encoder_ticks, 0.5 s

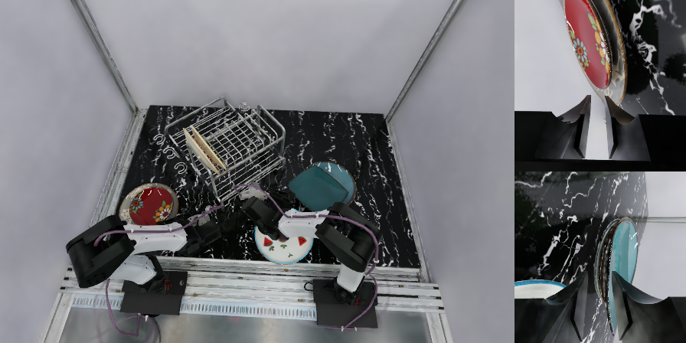R joints 56 102 47 -1 57 -21, 301 -121 76, 86 -22 -45, 35 -38 86, 26. L joints -53 80 24 -42 -59 -6, 178 311 65, 64 57 -51, -40 -32 -86, 16. Camera -144 -25 994, 51 2 -86, 5 -100 1
2684,3214,2579,2035,2695,1805,26,1448,2953,2320,1572,1377,1974,16

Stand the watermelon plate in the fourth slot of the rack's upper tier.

2680,3252,2638,1957,2753,1868,26,1448,2953,2320,1572,1377,1974,17
